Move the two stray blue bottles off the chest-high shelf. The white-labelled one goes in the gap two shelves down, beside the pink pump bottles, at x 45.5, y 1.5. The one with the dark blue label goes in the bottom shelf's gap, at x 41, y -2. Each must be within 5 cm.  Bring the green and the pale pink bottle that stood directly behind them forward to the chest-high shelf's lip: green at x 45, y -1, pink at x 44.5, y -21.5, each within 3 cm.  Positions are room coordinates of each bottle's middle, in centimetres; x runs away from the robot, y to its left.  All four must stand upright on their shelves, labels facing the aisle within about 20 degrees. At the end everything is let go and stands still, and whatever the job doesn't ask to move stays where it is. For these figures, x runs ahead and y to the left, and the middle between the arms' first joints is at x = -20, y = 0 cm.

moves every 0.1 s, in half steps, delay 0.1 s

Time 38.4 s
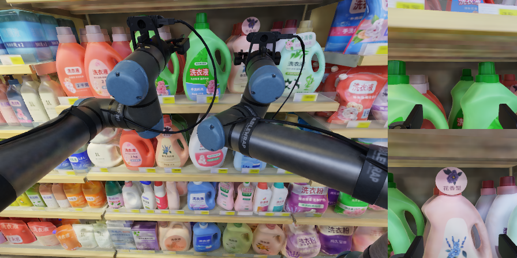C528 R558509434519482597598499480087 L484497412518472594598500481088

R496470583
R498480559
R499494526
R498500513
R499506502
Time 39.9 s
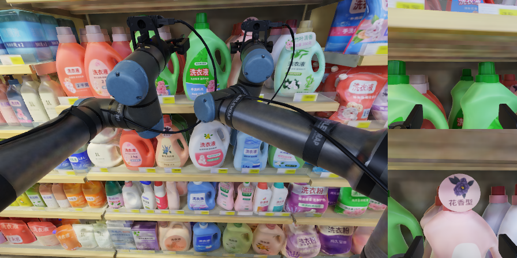C528 R558503449519483597598499480087 L484497412518472594598500481088

R515458576502494501500
R518458583500494500500
R514464575
R512476564
R511482558
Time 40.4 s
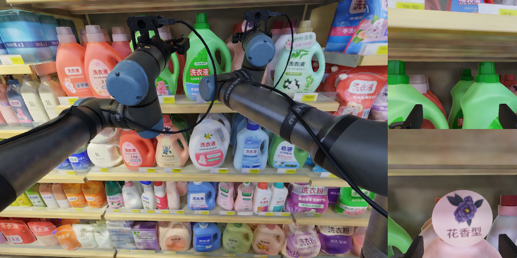C528 R562495466516483597599499483087 L484497412518472594598500481088

R509488550
R508490542
R503494524502498501460
R502496508502498501460
R500498500500500500460
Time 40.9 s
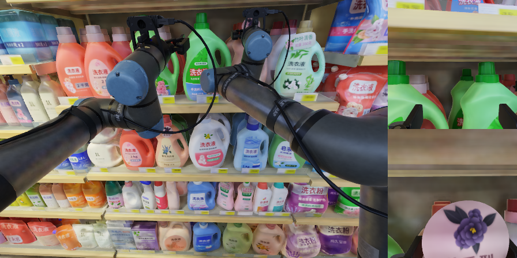C528 R563493474515482597599500484070 L484497412518472594598500481088

R500500500500500500460
R500500500500500500460
R500498500500500500460
R500498500500500500460
R500496500500500500460
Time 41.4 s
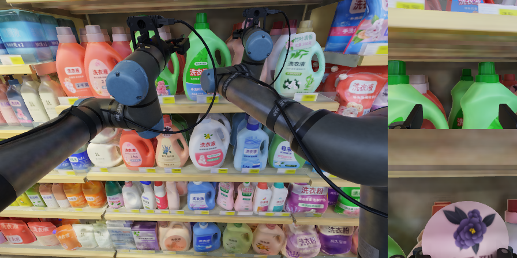C528 R563493474516483597599499484055 L484497412518472594598500481088

R500494500
R500492500
R501490498
R501488496
R501484496
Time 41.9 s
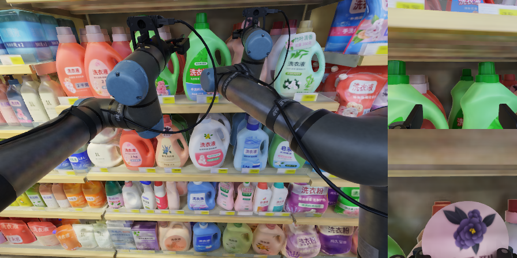C528 R563493474516483597599499484055 L484497412518472594598500481088

R501482496
R501482496
R502486494
R502488494
R502488494
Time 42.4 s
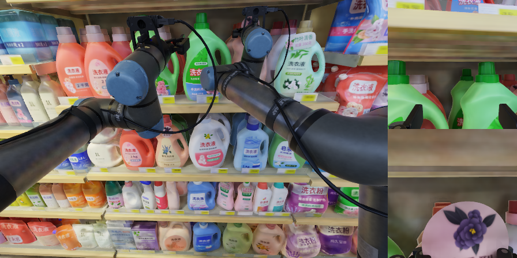C528 R563492474516483597599499484055 L484497412518472594598500481088

R502488494
R502490494
R502492494
R501494496
R501496498
hold
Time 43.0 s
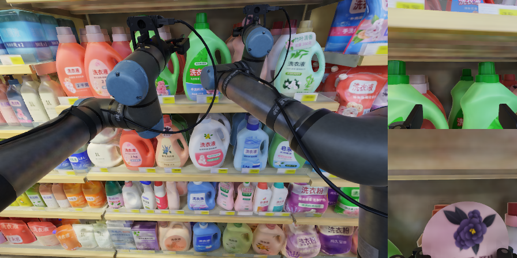C528 R563491474516482597599500484055 L484497412518472594598500481088

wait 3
R502500494
R501500488
R501500477
R499500473
R502500462
R501500457
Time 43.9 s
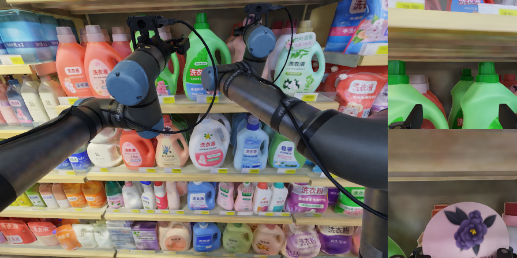C528 R563491469516482597599500484055 L484497412518472594598500481088

R501502445
R502500441
R503502436
R503500436
R503502443
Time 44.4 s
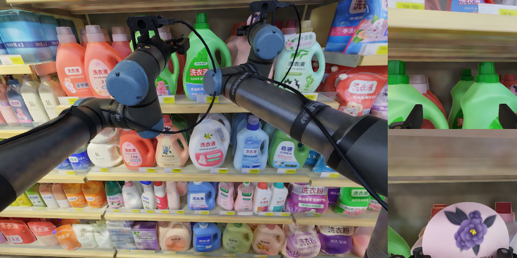C528 R564491456516482597599500484055 L484497412518472594598500481088

R502500451
R500502461
R499502466
R498502474
R499502480
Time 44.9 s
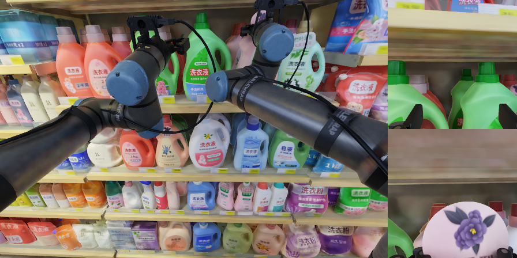C528 R565491446516482597599500484055 L484497412518472594598500481088

R500502490
R499504497
hold
R499504502
R499504502
R499504502
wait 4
R500506500
R500510500
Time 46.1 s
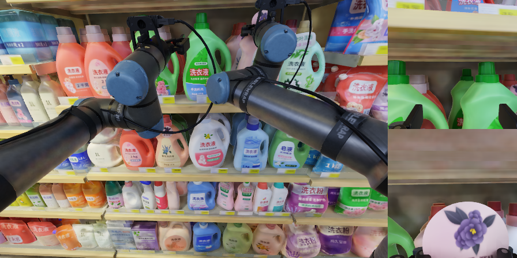C528 R564491445516482597599500484055 L484497412518472594598500481088

R500514500
R501512498
R501506498500500500533
R499506502498500499533
R498506503498500499533
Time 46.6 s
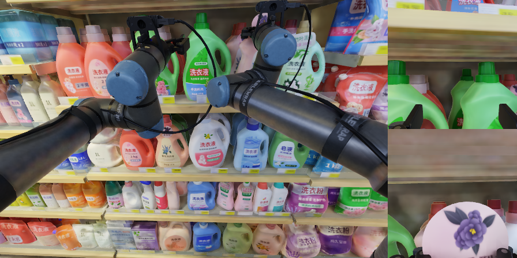C528 R564493445515482597599500484061 L484497412518472594598500481088

R499504502500500500525
R497508486500500500513
R495512472
R486518432
R481520404
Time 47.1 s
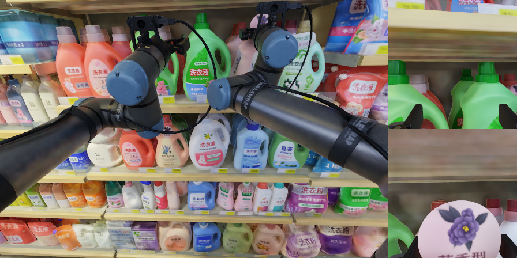C528 R564494439515482597599500484087 L484497412518472594598500481088

R479524383
R480524384
R484520411
R489514439
R493508475
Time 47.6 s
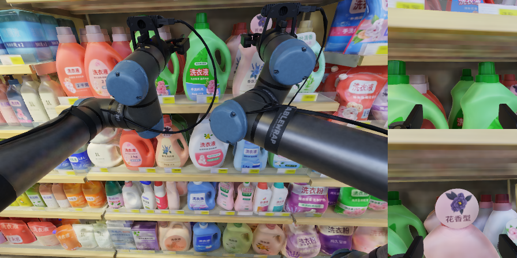C528 R560498417515482597599500484087 L484497412518472594598500481088

R494506491
R496504502
R496504502
R496504502
R496504502
R499504502
hold
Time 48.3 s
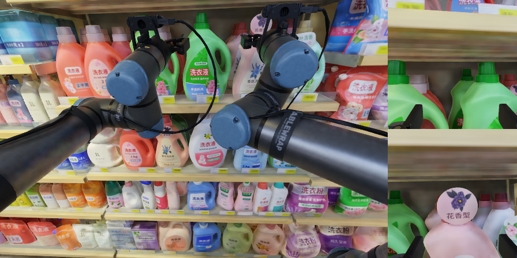C528 R560498415515482597599500484087 L484497412518472594598500481088

hold
hold
hold
hold
hold
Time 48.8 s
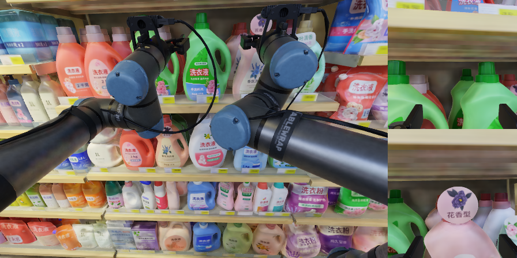C528 R560499415515482597599500484087 L484497412518472594598500481088

hold
hold
hold
hold
hold
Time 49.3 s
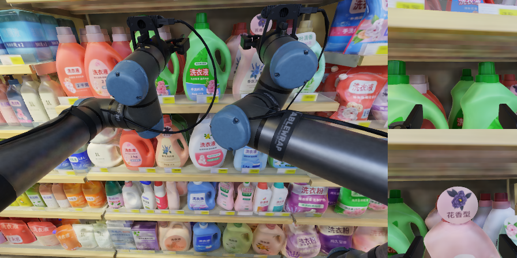C528 R560499415515482597599500484087 L484497412518472594598500481088

hold
hold
hold
hold
hold
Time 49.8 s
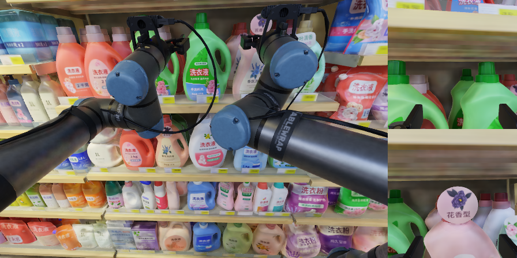C528 R560499415515482597599500484087 L484497412518472594598500481088

done
